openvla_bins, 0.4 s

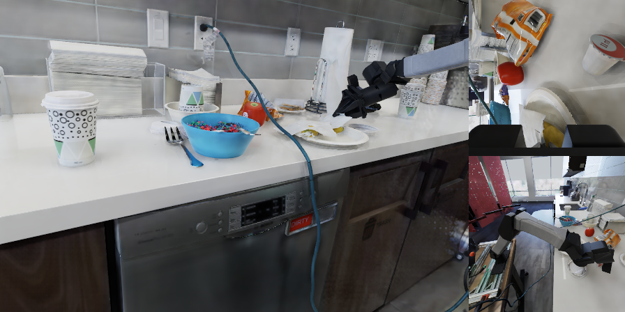R 314 -122 929, -92 36 15, 39 78 50, 9. Camera 234, 8 -93 -35

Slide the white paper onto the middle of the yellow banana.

132 125 129 127 128 128 0
